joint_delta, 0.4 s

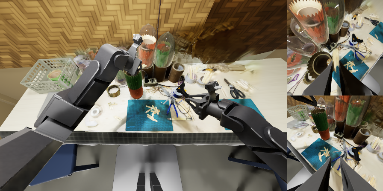R joints 13 46 18 -133 -37 -7 41, 416 -180 255, 70 48 -53, 57 -82 0, 23. L joints 35 -21 -39 111 38 9 -78, 568 45 305, 52 -46 -72, -66 -75 0, 16. Torso joints 40. Base. Camera 221 26 614, 51 0 -86, -1 -100 0

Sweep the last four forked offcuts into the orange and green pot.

R500500500500500500500501 L513453496479547487541484 B500500500
